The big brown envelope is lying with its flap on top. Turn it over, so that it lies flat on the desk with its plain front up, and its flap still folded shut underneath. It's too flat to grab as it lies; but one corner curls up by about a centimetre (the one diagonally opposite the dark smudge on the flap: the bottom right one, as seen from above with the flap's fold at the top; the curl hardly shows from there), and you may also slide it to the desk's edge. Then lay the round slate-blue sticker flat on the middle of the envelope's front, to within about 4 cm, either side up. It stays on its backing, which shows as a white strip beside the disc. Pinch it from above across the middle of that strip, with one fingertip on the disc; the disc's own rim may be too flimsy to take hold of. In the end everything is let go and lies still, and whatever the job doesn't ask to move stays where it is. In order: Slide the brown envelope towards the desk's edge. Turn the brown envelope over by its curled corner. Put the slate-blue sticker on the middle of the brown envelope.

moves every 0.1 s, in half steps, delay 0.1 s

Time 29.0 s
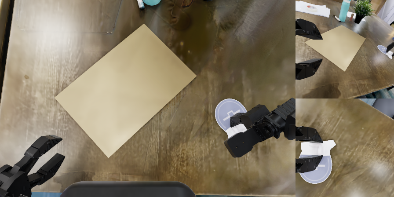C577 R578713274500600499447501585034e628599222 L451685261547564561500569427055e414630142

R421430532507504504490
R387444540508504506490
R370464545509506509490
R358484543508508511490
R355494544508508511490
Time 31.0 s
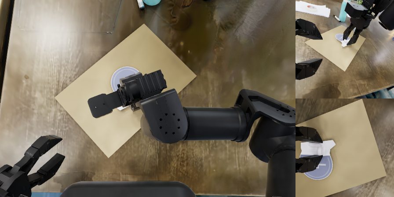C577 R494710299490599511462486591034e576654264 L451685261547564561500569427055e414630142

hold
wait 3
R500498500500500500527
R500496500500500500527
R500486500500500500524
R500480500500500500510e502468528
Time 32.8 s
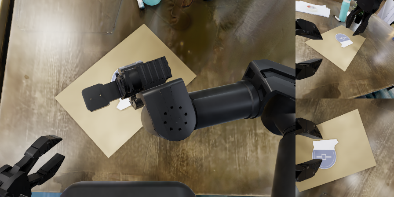C577 R494691299490599511462486592059e576635277 L451685261547564561500569427055e414630142

hold
hold
hold
hold
hold
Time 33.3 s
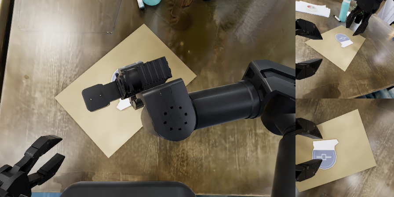C577 R494691299490599511462486591059e576635277 L451685261547564561500569427055e414630142

hold
hold
hold
hold
hold
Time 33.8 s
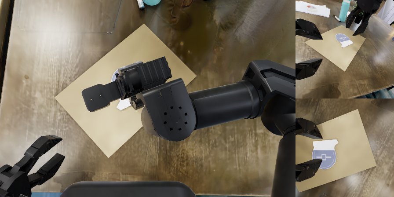C577 R494691299490599511462486591059e576635277 L451685261547564561500569427055e414630142

done
